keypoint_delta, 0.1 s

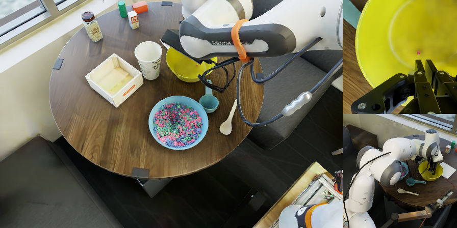R 95 613 542, 11 99 13, -78 0 62, 10. Camera 666, 0 89 46, 100 0 0

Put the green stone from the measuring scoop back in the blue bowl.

R525442497477501448461502439
